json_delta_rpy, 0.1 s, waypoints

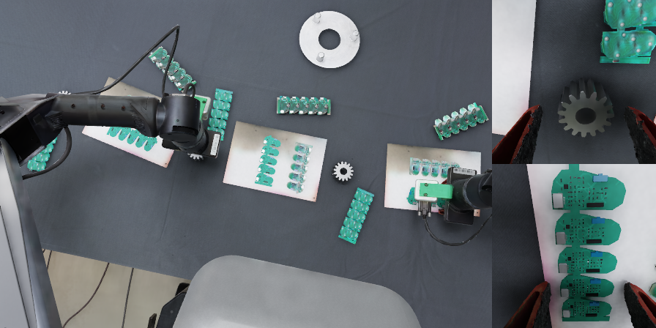R 350 -355 17, 0 0 -100, 100 3 0, 48. L 361 185 35, 0 0 -100, -2 -100 0, 59. Camera 213 51 919, 15 3 -99, 17 -98 0

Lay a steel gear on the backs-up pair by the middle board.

{"right": {"position": {"x": -3.7, "y": 15.3, "z": 31.6}, "rotation": {"roll": 0.1, "pitch": -0.1, "yaw": -7.8}, "grip": 0.64}, "left": {"position": {"x": -1.6, "y": 0.6, "z": -13.4}, "rotation": {"roll": -0.3, "pitch": 0.3, "yaw": 0.7}, "grip": 0.35}}
